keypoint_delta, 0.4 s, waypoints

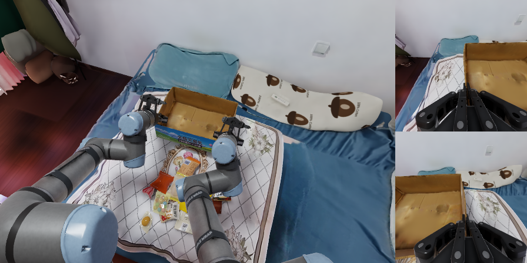R 141 874 493, 20 76 61, 94 3 -34, 5. L -179 860 592, 14 76 63, 97 4 -26, 6. Camera 1040, 0 86 51, 100 0 0

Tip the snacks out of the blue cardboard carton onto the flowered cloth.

R504530507504492507495493511 L503525506495492510505492507
